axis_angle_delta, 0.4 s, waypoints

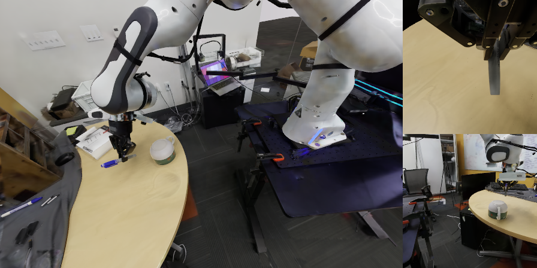R 756 24 136, 27 38 -89, 82 -57 1, 15. Camera 422 375 558, 1 -71 -70, -99 9 -10

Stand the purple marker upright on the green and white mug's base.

position: -8.7 -4.7 5.2; rotation: 0.85 -0.51 0.16 28.4; gripper: 0.0
